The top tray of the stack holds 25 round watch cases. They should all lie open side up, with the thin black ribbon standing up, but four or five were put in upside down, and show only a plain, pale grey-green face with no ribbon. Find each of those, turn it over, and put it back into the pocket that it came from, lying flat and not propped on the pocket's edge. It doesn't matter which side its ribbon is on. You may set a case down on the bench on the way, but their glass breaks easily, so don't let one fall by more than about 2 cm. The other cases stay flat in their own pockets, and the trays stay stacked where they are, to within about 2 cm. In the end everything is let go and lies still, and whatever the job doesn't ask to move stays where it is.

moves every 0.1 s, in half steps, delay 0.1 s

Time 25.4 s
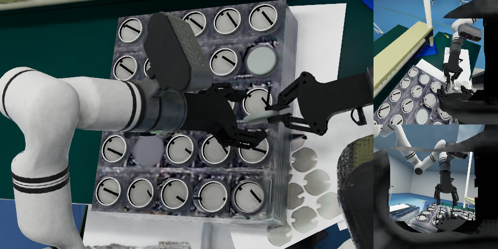C561 R447691314401501487487470594009e560660296 L443685313540590516539500408061e397639257

R499498496610498516492e488512479 L513522506
R498502493608498515492 L513522504
R499500496606500516492 L513522506
R499500497584500514492 L509516505
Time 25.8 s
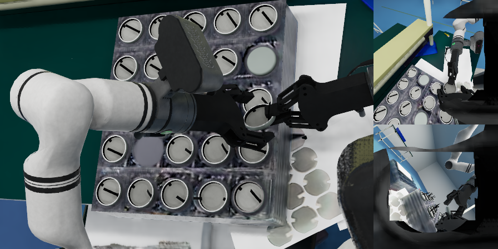C561 R447691314401500486495407537009e558662292 L445689314540590516539500408061e398641257

R499500497562500509492 L508510502
R499498497532500504492 L504506501
R498498499506500502492
hold
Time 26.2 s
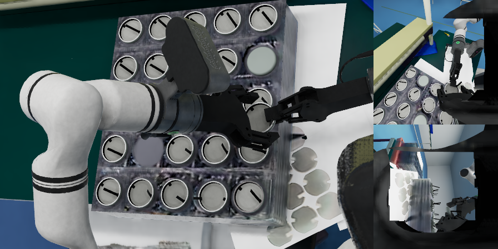C561 R447691314401500486500400500009e558662291 L446691314540590516539499408061e399642257

hold
R499496497
hold
hold
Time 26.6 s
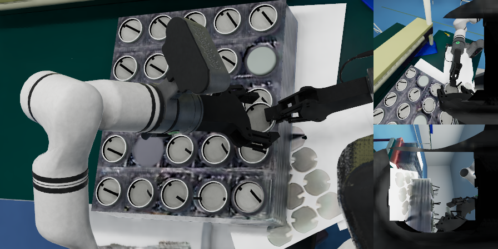C561 R446691314401500486500400500009e557662291 L446691314541590517539500408061e399642257

hold
hold
L500500500500500500479
L500500500500500500479
L500500500500500500488
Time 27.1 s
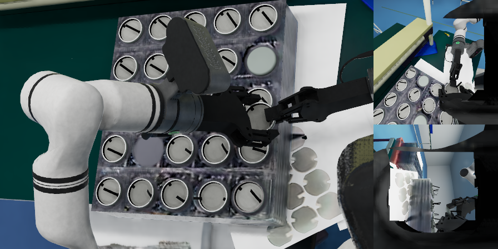C561 R446691314401500486500400500009e557662291 L446691314540590517539500408050e399642257

L501500498500500500494
L500500500500500500494
L500500500500500500494
L500500500500500500504
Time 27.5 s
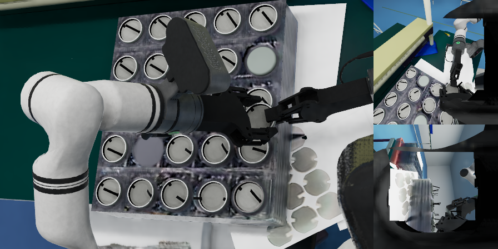C561 R446691314401500486500400500009e558662291 L446691314540590517539500408047e399642256

R499500502500500500523
R501500503500500500523 L500500500
R512500502500500500517
R524500503
R536504505 L481500500
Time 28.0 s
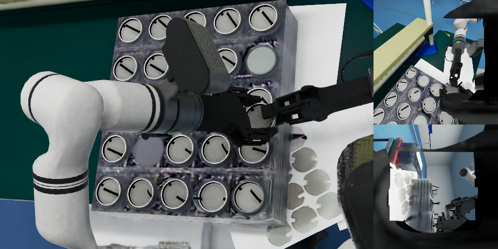C561 R448691314401499487501400501030e559662291 L446691314540590517539500408047e399642256

R541504504 L461500498
R532504504e529494507 L421500498500494500500
R524504503e524492512 L399500496500492500500
R513502506 L376500495499490502500
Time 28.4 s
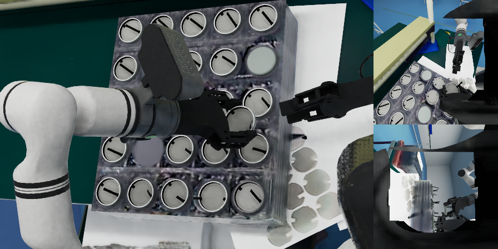C561 R454691314401499486501400501030e563662291 L436691314541589518539500408047e396640253

R505502504 L366500494500490500500
L359498494500488500500
L363498495499488502500
L387518498499490502500
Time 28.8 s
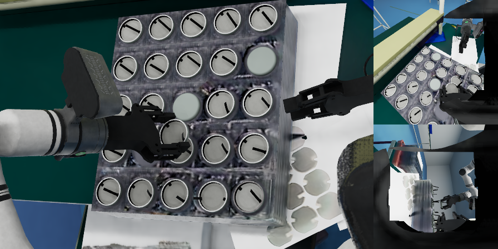C561 R455691315401499487500400501030e565661292 L409692313540589520544500410047e392634249

L410538501500490500500
L450550499500494500500
L480550502
Re507494511 L499538502
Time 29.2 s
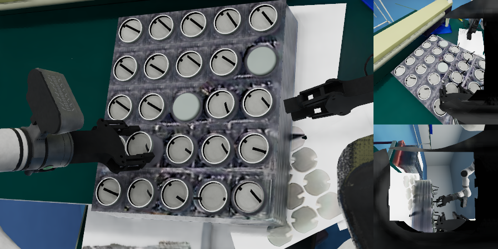C561 R455691315401500487500400501030e565661292 L393700312539589522548501412047e391631251

Re507492511 L498526499
R501498504 L498516499
L498512499
L498506499
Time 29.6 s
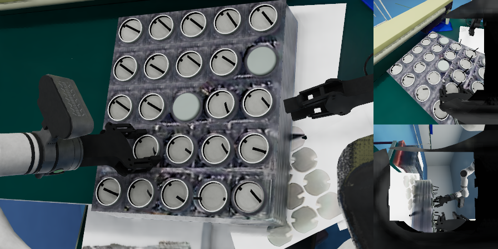C561 R455691315401500486500400500030e565661293 L394704313539589522548501412047e392633251

hold
hold
hold
hold
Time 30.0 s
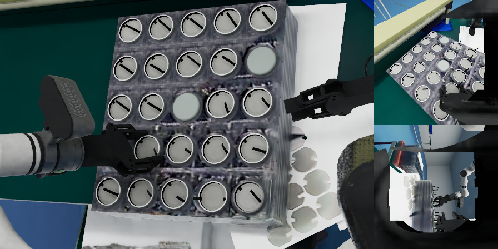C561 R455691315401500487500400501030e566661293 L394705312539589522548500412047e392633251

hold
hold
hold
L499498502500500500515
L499498502500500500515
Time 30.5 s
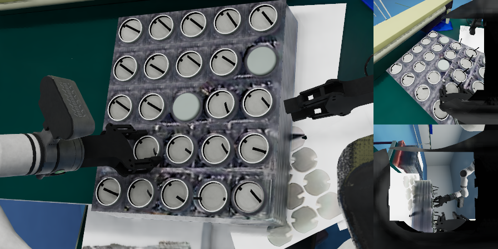C561 R455691315401500487500400501030e566660293 L393705312539589522548501412049e392633251

L499480502500500500511
L500460500
L514440517
L526430531500504500500
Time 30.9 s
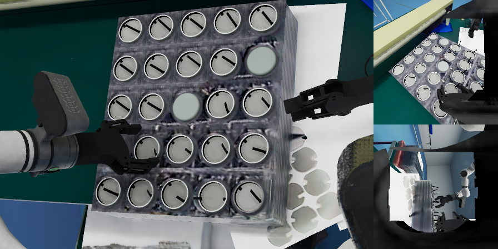C561 R455691315401500487500400501030e566660293 L394700313539589522549500413061e391631252

L548456555502508501500
L562488570502508501500
L560520556500506500500
L548536540
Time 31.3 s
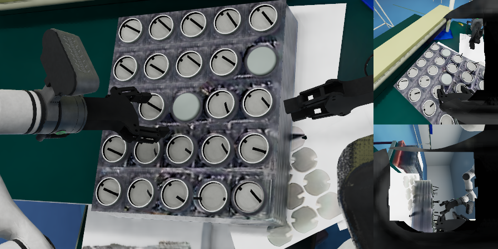C561 R455691315401500487500400501030e566660293 L403694324539590521545501411061e393629259

L531538520
L521532513
L509518505
L504506501
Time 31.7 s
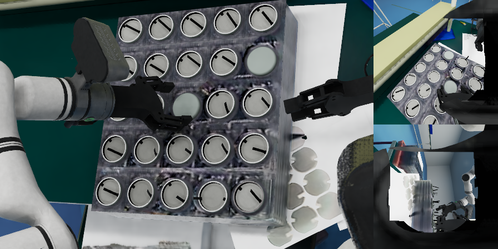C561 R455691315401500487500400501030e566660293 L409700328540590520545501411061e396633262

hold
hold
L506504502
L507508504
L508510502
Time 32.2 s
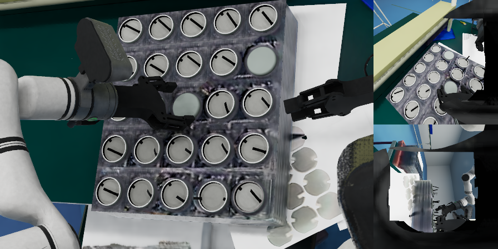C561 R455691315401500487500400501030e566660293 L410701328540590520545501411061e396633262

L508512502
L508514502
L504510501
L502508501
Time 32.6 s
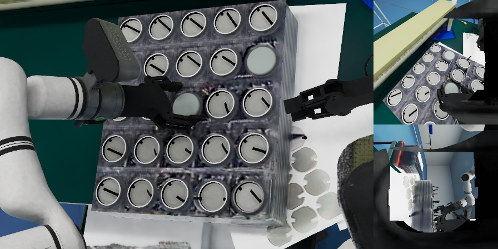C561 R455691315401500487500400501030e566660293 L411703329540589521545501411061e397634263

L500508500
L500508500
L500506500
L500506500
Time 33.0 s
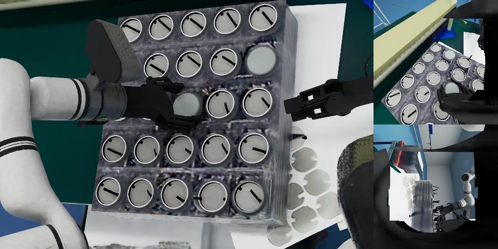C561 R455691315401500487500400501030e566660293 L411705329540589521545501411061e397635263

L500500500
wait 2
L498496499
L499494497
L499496497
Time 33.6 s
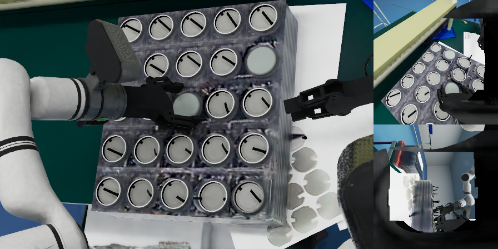C561 R455691315401500487500400501030e566660293 L411705329540590520545501411062e397635263

hold
hold
hold
L502498501500500500479
L502498501500500500479
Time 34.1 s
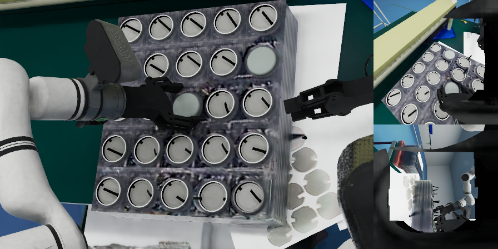C561 R455691315401500487500400501030e566660293 L411704329539590520545501411058e397635263

L502498501500502500487
L500500500500500500494
L500498500500500500495
L502496501500500500495
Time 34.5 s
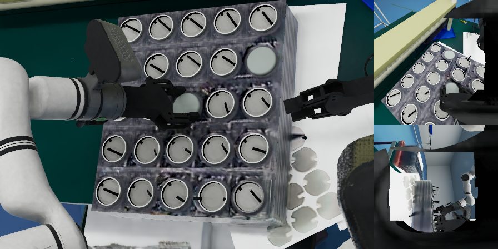C561 R455691315401500487500400501030e566660293 L411704329540590520545500410047e397634263

L502478501500500500505
L502462501
Re503492511 L516440497
Re503492511 L531428489500504500500
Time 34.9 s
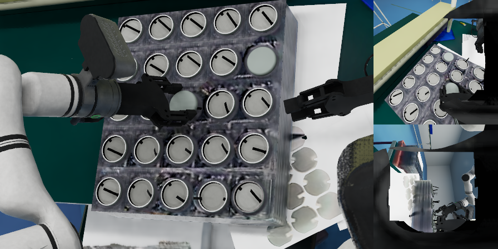C561 R455691315401500486500400501030e566660294 L412699328540590520545500411047e396633262

R501500504 L565452472500508500500
L592478460499506502500
L605496453498508499500
L600502456500508500500
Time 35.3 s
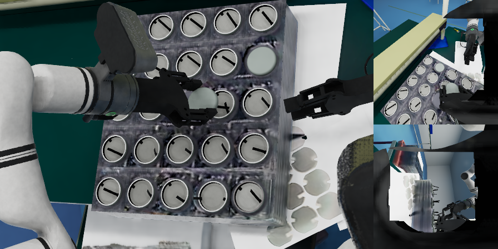C561 R455691315401500487500400501030e566660295 L426690323540590519542500409047e396635259

R489500501 L583504463
R479502500 L568504469
R466500494 L548504479e518524503
R460498494 L538504485498504499500e517520505
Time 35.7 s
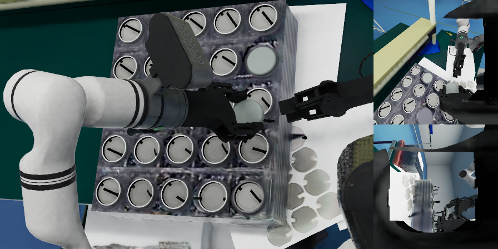C561 R452691315401500486500400500030e564660295 L442690316540590518540500408047e398641257

R468496494 L521502494
R476498497 L509500499
R487500500
R494498498
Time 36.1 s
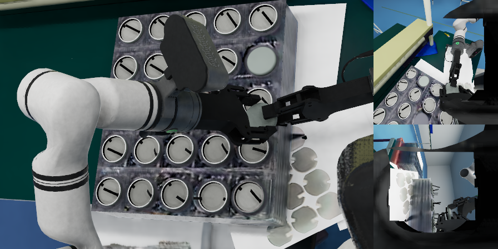C561 R447691314401500486500400500030e560660295 L446690314541590517539500408047e400643258

hold
hold
hold
hold
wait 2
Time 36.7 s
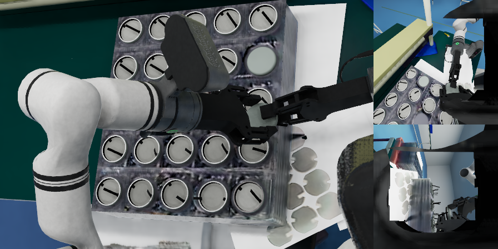C561 R446691314401500487500400501030e559660295 L446690314541590517539500408047e400643258

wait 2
R500500500500500500470
R500498500500500500470
R500500500500500500483
R502500501500500500492
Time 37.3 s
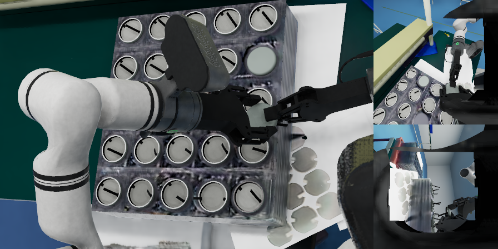C561 R446691314401500487500400501008e559660295 L446690314540590517539500408047e400643258

R502500501500500500492
R500500500500500500492
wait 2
L500500500502500501516
L500500500502500501516
R500500500468500494492 L492490498500498500510
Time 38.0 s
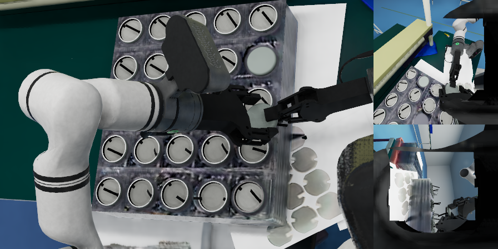C561 R446691314401500486500400501008e559660295 L446690314540590517538500408055e400643258

R500500500436500490492 L489478496
R503502503414500488492 L487472496
R501502504398500485492 L487474496
R501500504392500485492 L489482496
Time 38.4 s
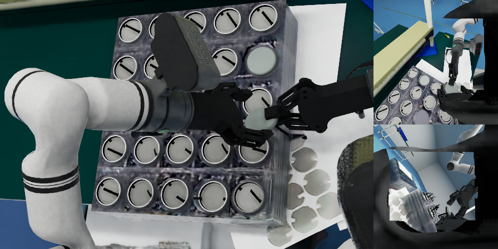C561 R446691313401500486493415553009e560659296 L445686314541590517539500408061e399641258

R499500504390500484492 L492490498
R499502504390500482492 L497496497
R501502504390500482492 Le489488495
R501502503390500484492 L500502500e490490493
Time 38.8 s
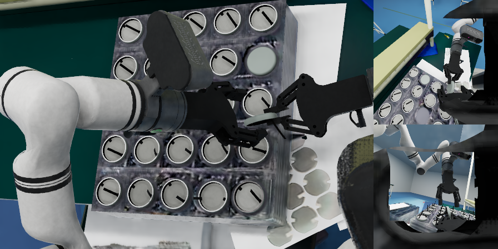C561 R446691313401500486486487598009e560657299 L444684313540590517539500408061e398639258

R499502502390500484492e499498502 L499504502
R499502504390500484492e502500501 L506514502
R500502500388500484492 L509522505
R498502499390500482492 L511524504
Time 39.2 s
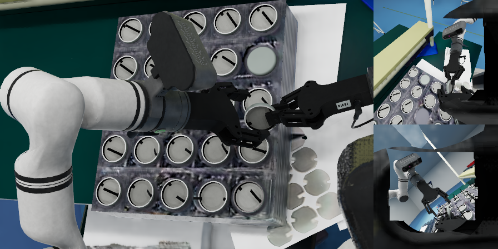C561 R446691314401500486490569572009e560656300 L444686314540590517539500408061e397639257

R499500502394500484492 L509522505
R501500504416500488492 L507516504
R501500503436500490492 L505512504
R499500502468500494492 L502506501
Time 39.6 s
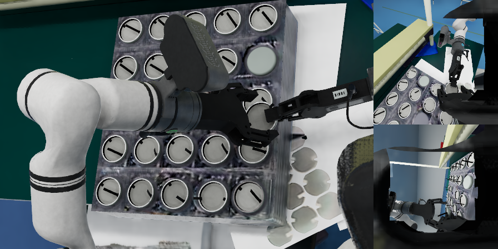C561 R447691314401500486499600508009e560655302 L446690314540590517539500408061e399641257

hold
hold
hold
L500502500500500500480
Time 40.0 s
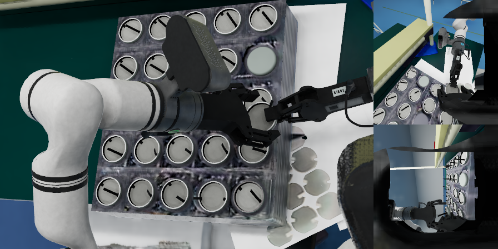C561 R446691314401500486500600500009e560655302 L446690314540590517539500408061e399642257

L499502502500500500480
L499500502500500500488
L500500500500500500494
L500500500500500500494
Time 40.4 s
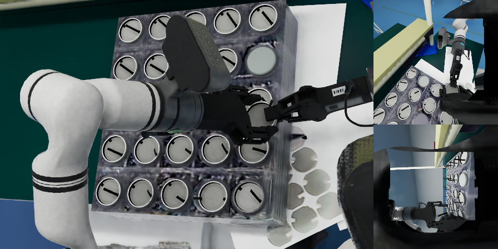C561 R446691314401500486500600500009e560654302 L446691315540590517539500408047e399642257

L500500500500500500494
R500502500500500500523 L500500500500500500504
R500502500500500500523
R511500499500500500517
R521498500
R536504507 L481500507
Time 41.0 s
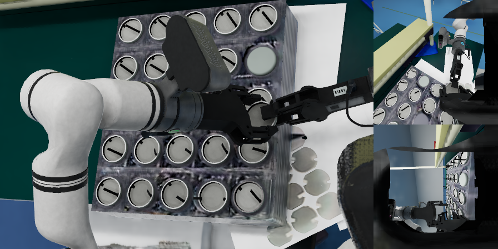C561 R448691314401500486500600500030e561654303 L446691315540590517539500408047e399642257

R540502506 L462500515
R532502506 L432498529500496500500
R524502505 L413498538
R513502500 L391498546503494499500
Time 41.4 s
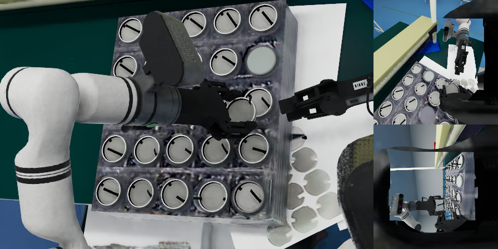C561 R454691315401500486500600500030e566654303 L436691318540590517539499408047e397639258

R504502499 L381496551503492499500
L398516544500492500500
L422536536502492501500
L459550518
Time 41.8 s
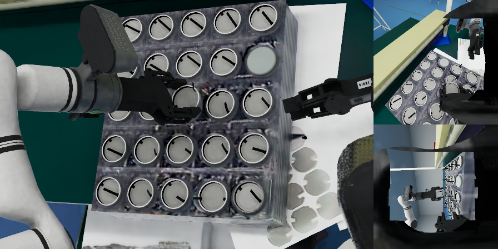C561 R455691315401500486500600500030e567654303 L414694327540589519543500410047e395632262

L487552507
L503538503
L500526500
L500514500
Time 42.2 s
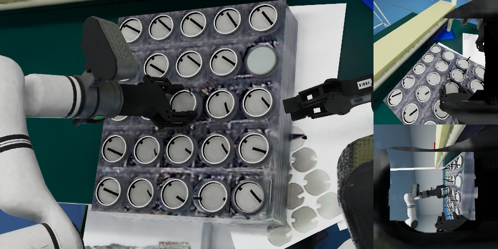C561 R455691315401500486500600500030e567654303 L411703329540589520545500410047e397634263

L500510500
L500506500
hold
hold
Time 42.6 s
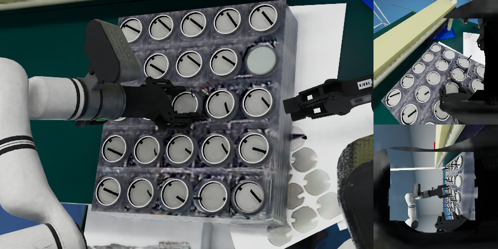C561 R455691315401500486500600500030e567654303 L411705329540589520545500411047e397634263

hold
L500500500500500500515
L500500500500500500515
L500482500500500500511
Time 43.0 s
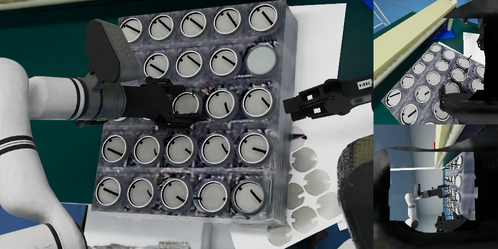C561 R455691315401500486500600500030e567654303 L411705329540589520545500411055e397634263

L502462501
L520442510500502500500
L536432518500504500500
L569452534502506501500
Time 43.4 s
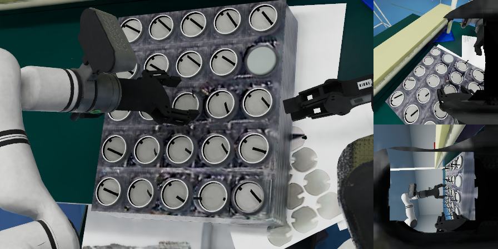C561 R455691315401500486500600500030e567654303 L414697330540590519544499410061e397632265

L593476544502506501500
L602500542502508501500
L594510542502508501500
L574526532501506498500
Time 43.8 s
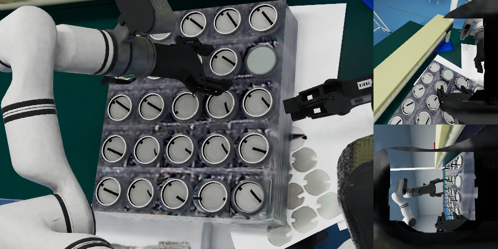C561 R455691315401500486500600500030e567654303 L431693338540590519541501409061e401632271

L557534524
L534536513
L522528509
L510516503
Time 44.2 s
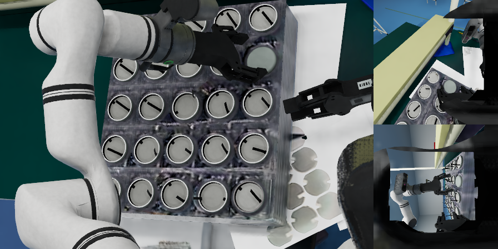C561 R455691315401500486500600500030e567654303 L441699342541589518539501408061e407636275

L504506501
hold
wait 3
L502504501
L506508502499502502500
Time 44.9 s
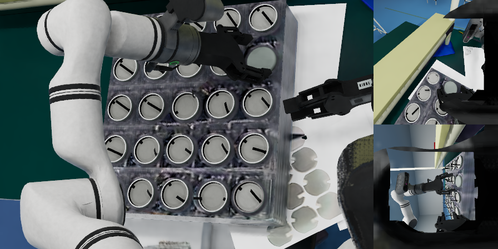C561 R455691315401500486500600500030e567654303 L442701343541589518539500408061e408636276

L508510502
L507510504
L506512502
L504510501
